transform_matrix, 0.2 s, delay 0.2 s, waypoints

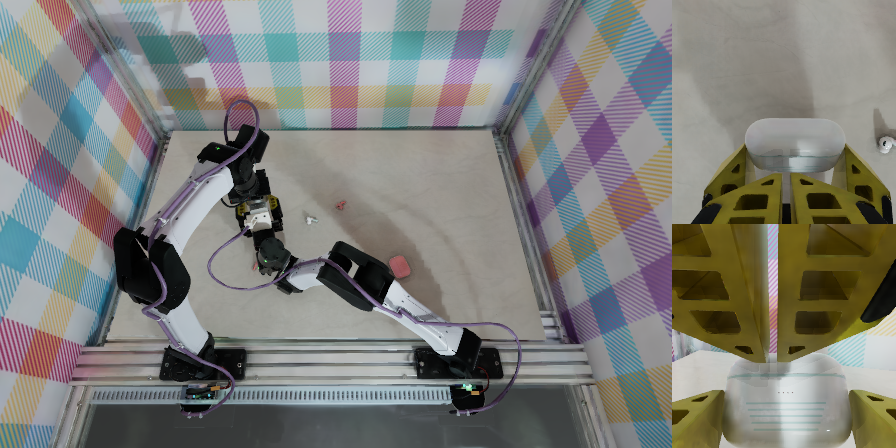R 392 194 129, 95 23 20, 23 -97 2, 59. L 386 198 170, 36 9 -93, 23 -97 -1, 3. Camera -150 -24 942, 50 1 -87, 0 -100 -1
right matrix: -0.200 0.233 0.952 0.392 -0.028 -0.972 0.232 0.194 0.979 0.020 0.201 0.129; gripper: 0.059
left matrix: 0.905 0.226 0.361 0.386 0.207 -0.974 0.090 0.198 0.372 -0.006 -0.928 0.170; gripper: 0.003

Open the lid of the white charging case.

right matrix: -0.199 0.234 0.952 0.392 -0.034 -0.972 0.232 0.193 0.979 0.014 0.202 0.129; gripper: 0.019
left matrix: 0.901 0.229 0.368 0.390 0.210 -0.973 0.091 0.196 0.379 -0.005 -0.925 0.162; gripper: 0.002
